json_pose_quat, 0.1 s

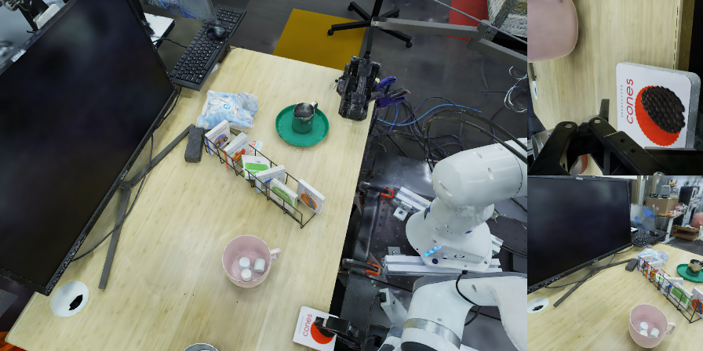R 218 319 25, 80 -7 -59, -59 5 -80, 76. Camera 319 494 972, 17 -49 -85, -95 -32 0
{"arm": {"position": [0.218, 0.319, 0.025], "rotation": [0.302, -0.604, 0.657, -0.334], "gripper": 0.076}}

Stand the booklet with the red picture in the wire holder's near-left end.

{"arm": {"position": [0.219, 0.321, 0.030], "rotation": [0.311, -0.603, 0.651, -0.341]}}
